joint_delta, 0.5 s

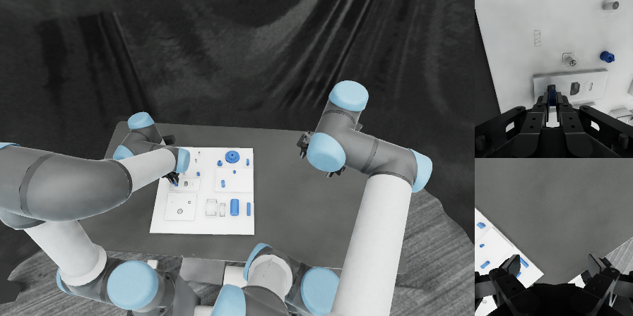R joints -204 -117 116 -90 -89 17, 332 -250 311, 1 1 -100, -66 -75 -1, 85. L joints -191 -78 126 -127 -107 -10, 408 237 47, -24 -25 -94, 5 -97 24, 9. Camera -114 -31 1032, 54 2 -84, 4 -100 0

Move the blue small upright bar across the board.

L430454564401610414491
